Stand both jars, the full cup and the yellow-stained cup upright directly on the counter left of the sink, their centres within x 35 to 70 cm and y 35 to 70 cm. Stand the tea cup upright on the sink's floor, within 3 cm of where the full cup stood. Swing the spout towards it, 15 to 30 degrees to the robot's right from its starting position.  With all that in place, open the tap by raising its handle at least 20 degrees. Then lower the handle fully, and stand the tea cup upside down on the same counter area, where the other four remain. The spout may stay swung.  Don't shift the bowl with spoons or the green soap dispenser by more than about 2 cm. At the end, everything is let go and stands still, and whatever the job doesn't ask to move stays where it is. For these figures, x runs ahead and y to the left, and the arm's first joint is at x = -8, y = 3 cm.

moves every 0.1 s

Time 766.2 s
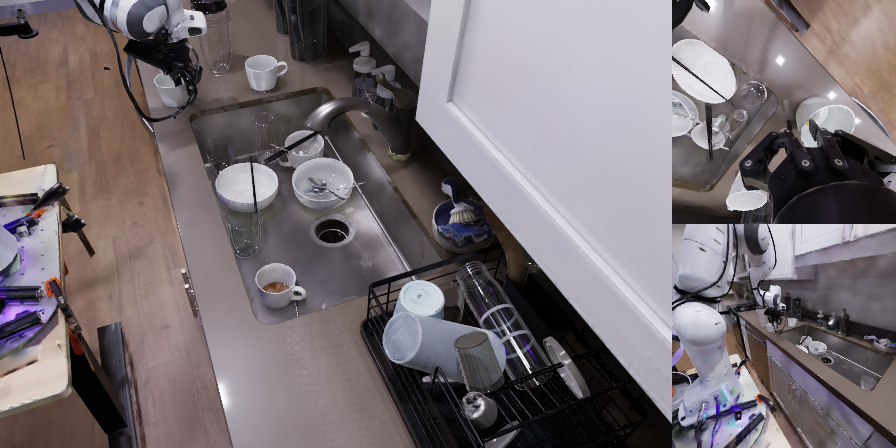C546 R400692558498599516413490548036e357561461

R502494500
R501495499
R500496498
R499497497
R499497497
R499497497
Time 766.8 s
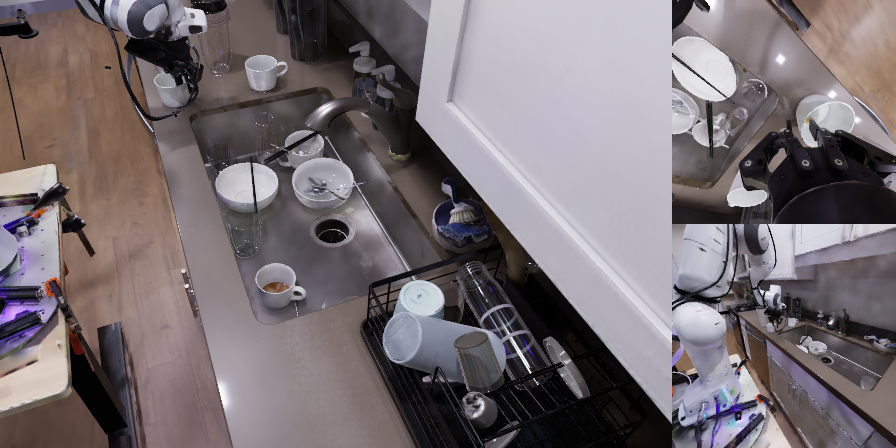C546 R400691559498599517413490548037e357561461

R499498497
R499489495
R498480493
R498472491
R496467489
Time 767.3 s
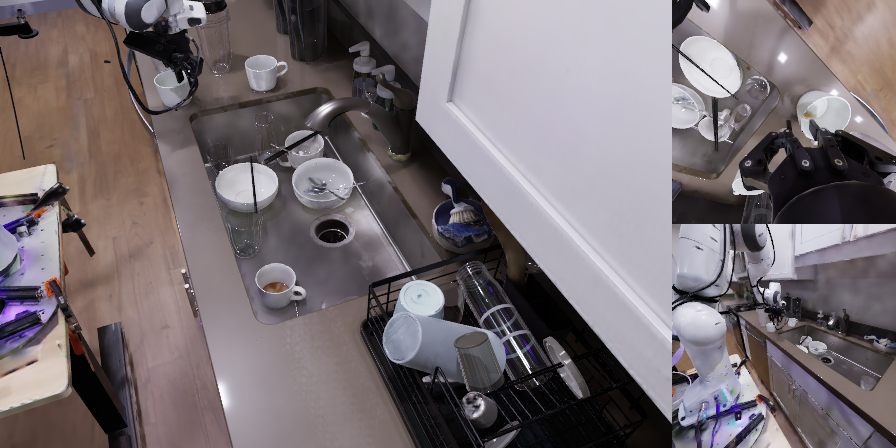C546 R402685559501599517412492548037e354559459

R501472478498505503500
R506478467497509504500
R512490458495512505500
R516499453495513505500
R518505453495514505500
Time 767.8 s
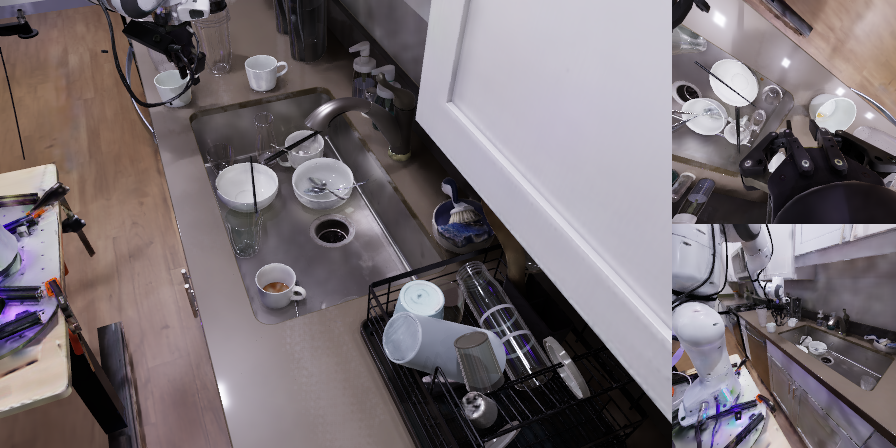C546 R408679547502599512419494558037e350555454

R510506466497510505500
R509507468497511505500
R509508467496512506500
R513509461495513506500
R509507470497510505500
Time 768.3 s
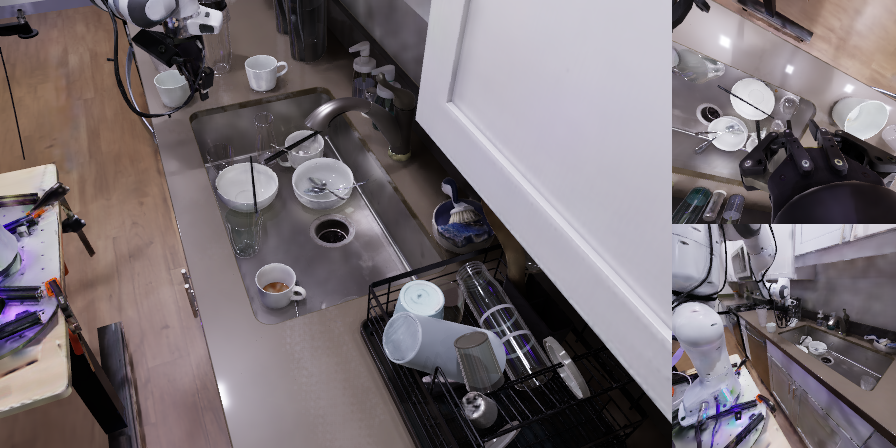C546 R416682534500600506428496570037e351555452

R510508469497511505500
R510509467497512506500
R513511462496513506500
R509509471497510505500
R510511471498511506500
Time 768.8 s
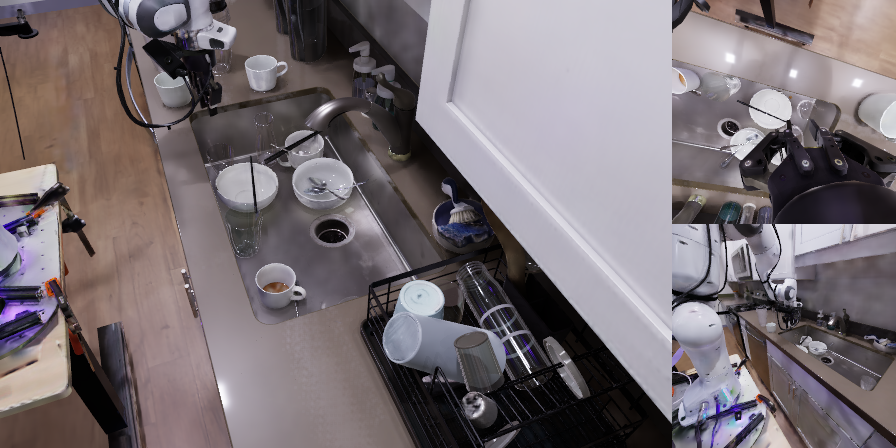C546 R423684522498600501439498579037e353555450

R511513470497512506500
R514516465497513507500
R510514474498510507500
R512516475498511507500
R513518474498512508500
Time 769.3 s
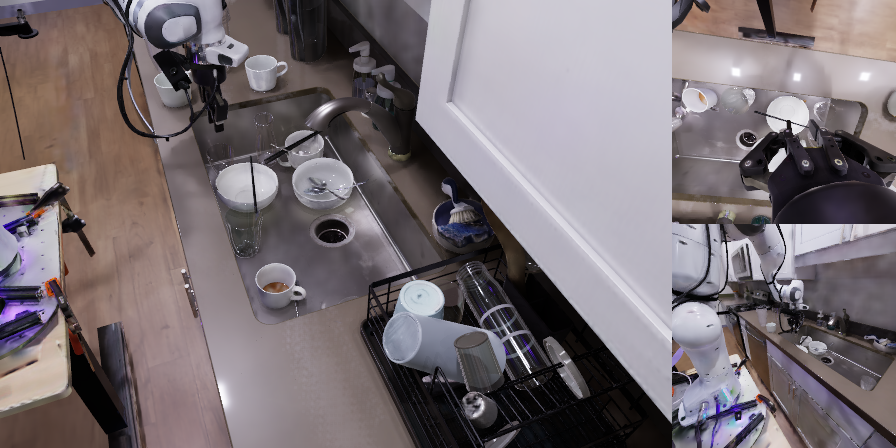C546 R429687509495600497451500587037e355555448

R517519471498514508500
R514517480499510507500
R516518480500511508500
R517519478499512508500
R520520474499514509500
